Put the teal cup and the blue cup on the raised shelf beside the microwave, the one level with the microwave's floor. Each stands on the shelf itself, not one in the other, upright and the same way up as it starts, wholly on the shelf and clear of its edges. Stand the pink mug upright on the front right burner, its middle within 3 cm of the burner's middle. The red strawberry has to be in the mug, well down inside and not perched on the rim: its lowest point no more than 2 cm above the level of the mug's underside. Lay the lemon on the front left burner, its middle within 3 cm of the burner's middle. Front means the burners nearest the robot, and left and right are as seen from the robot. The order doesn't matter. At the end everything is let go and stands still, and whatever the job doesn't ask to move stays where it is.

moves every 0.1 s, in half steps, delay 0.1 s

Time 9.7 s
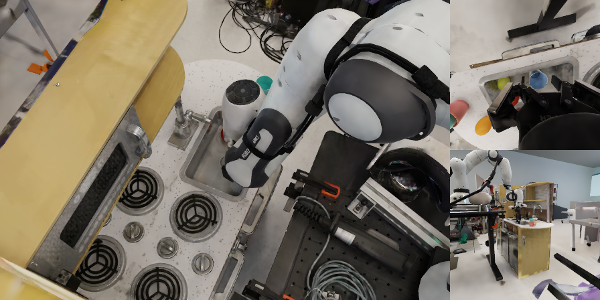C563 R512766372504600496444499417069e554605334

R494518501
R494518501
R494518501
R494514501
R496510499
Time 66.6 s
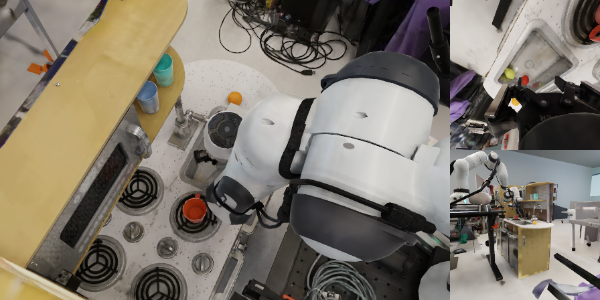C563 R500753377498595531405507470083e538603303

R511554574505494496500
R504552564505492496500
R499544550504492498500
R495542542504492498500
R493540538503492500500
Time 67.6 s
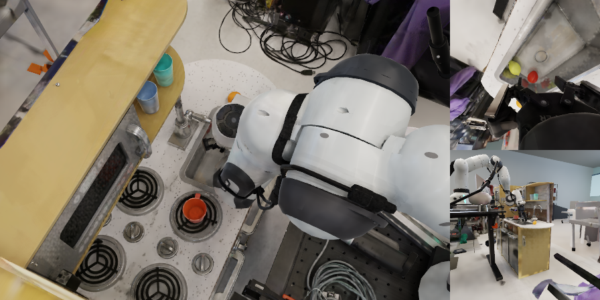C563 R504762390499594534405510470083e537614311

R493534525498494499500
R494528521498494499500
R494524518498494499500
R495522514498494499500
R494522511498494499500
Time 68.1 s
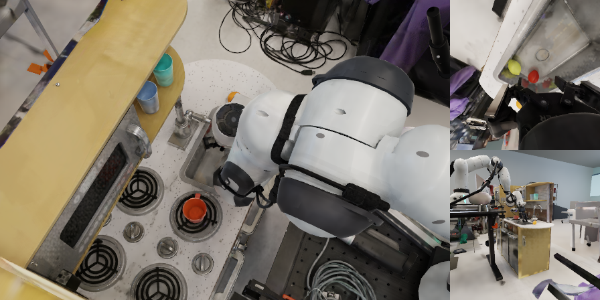C563 R504764392499594535405510470083e537616312

R494522511498494499500
R495520509
R497514508
R498508503
hold
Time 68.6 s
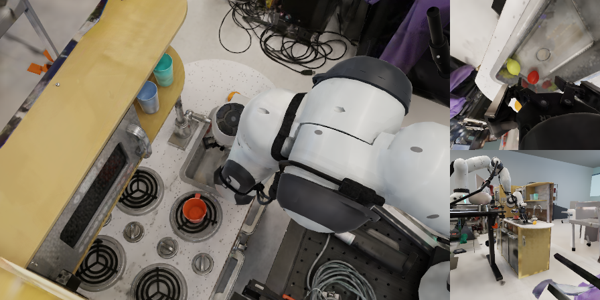C563 R504766394498594535406510468083e537619314

R498498496
R501496496
R502496497
R502496497
R502496497
R502496497
R502496497
R502496497
R502496497
R503518512498500499471
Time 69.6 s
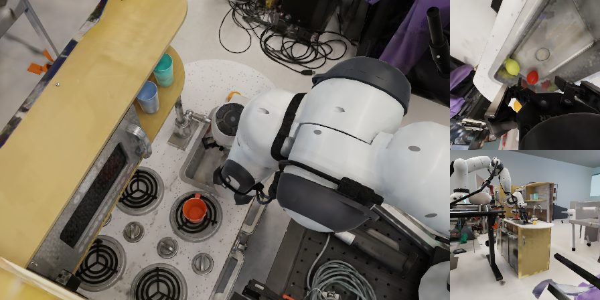C563 R503767394498594534406510468083e538620315

R503534525498500499471
R501546534498500499474
R498554542500500500483
R495556539500500500492
R493550532
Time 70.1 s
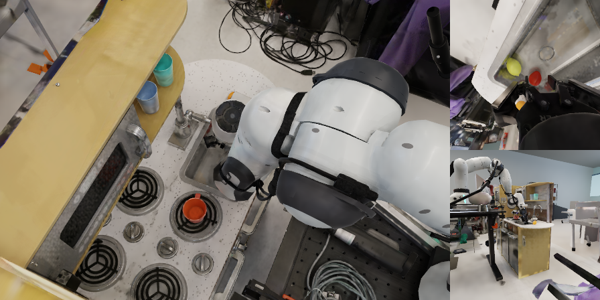C563 R504770397500594534406511468053e538623317

R489544527
R490538523
R491534521
R491532521
R492528517
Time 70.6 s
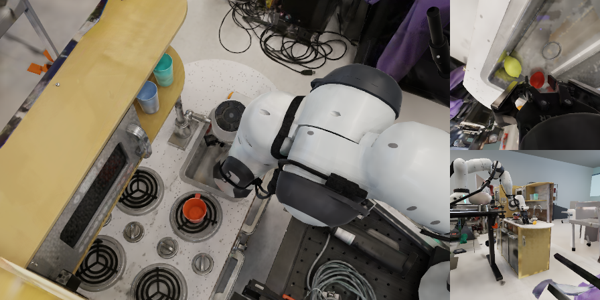C563 R504775400500594534406511468053e539628319

R492528517
R493528515
R495526514
R494522511
R495520509
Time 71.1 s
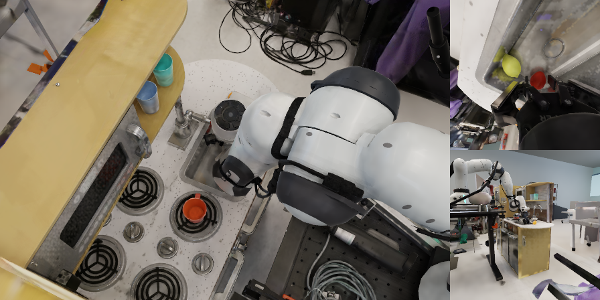C563 R504777402500594534406511468053e539631320

R495516506
R495516506
R496516505
R496514505
R499510504
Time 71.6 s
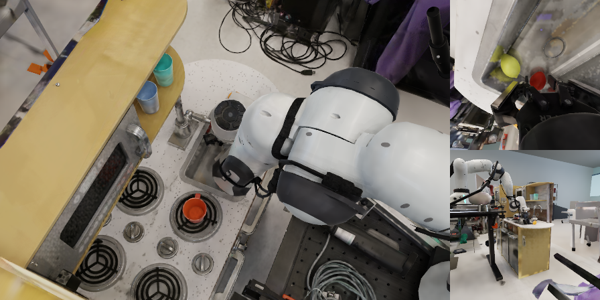C563 R503778402500594534406511468053e540632321

R498506503
hold
hold
hold
hold
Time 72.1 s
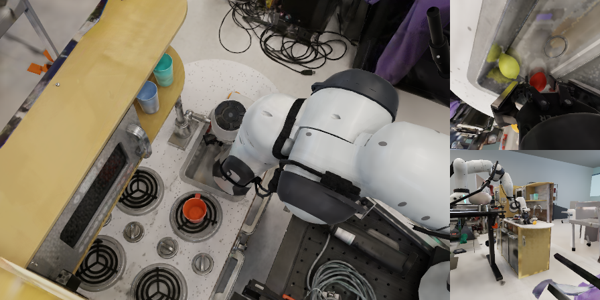C563 R503780403499594534406511468053e540634321

R502498497
R502498497
R502498497
R502498497
R502498497
R502498497
R502498497500500500460
R502496497500500500460
R502496497500500500460
R502496497500500500460
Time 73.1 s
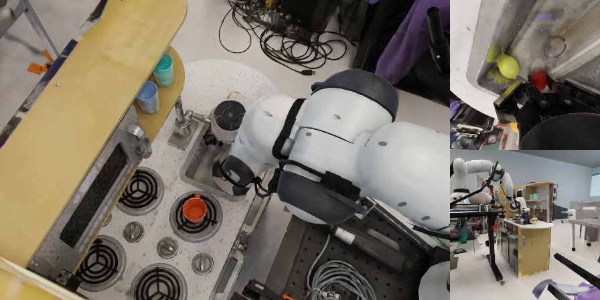C563 R503780403499594534406511468040e540634321

R502496497500500500462
R502496497500500500463
R500480490500500500463
R499464482
R487434455497498500490
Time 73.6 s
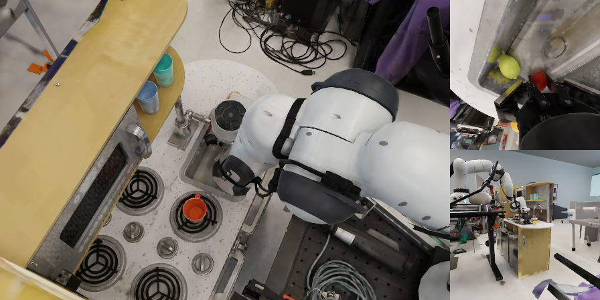C563 R503779402499594533406511468038e540632321

R477408432494496501490
R472410412492496501490
R475420402487494500490
R482438402486494499490
R488446407487496497490
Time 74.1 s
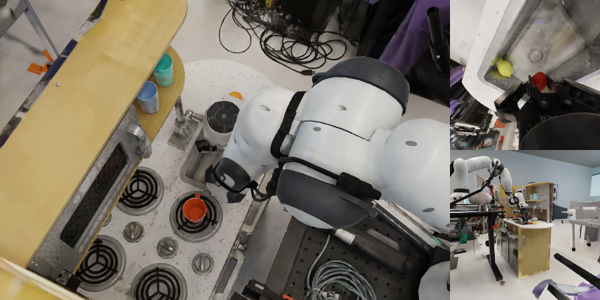C563 R497768390497596530407509464038e538620316

R491446414485496496490
R490446419487496497490
R484434409484494498490
R480422401482494497490
R478410394482492497490
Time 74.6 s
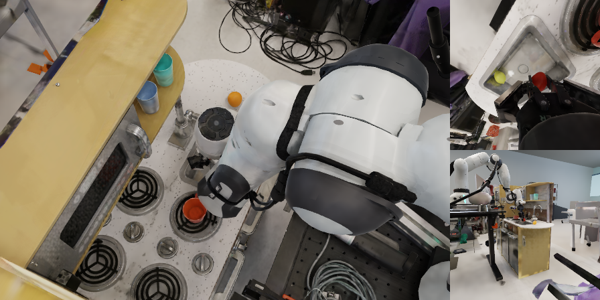C563 R493760373497598521409506460038e539607310

R476402390482492497490
R476400388482492497490
R479400387482494497490
R482418395484494495490
R485436405485496496490
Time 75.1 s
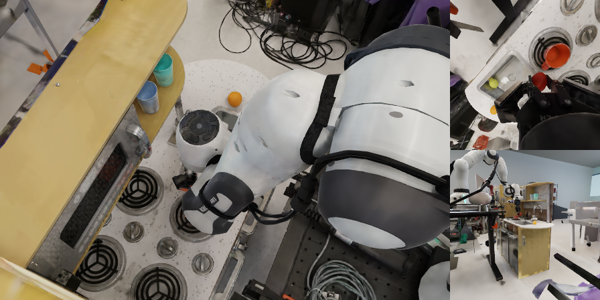C563 R487745352497600509412502453038e543592303

R487452419488496496490
R492470451492500497490
R496500472494502498490
R497522488497504498490
R496534495497506498490
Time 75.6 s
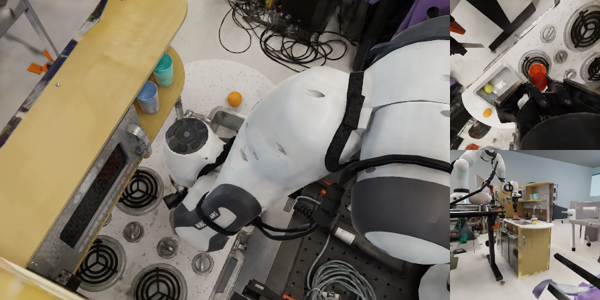C563 R485738337499600503414500449038e546584299

R494540498498506499490
R491534505497506500490
R486532512499508502490
R479530517500508503490
R477530520502508504490
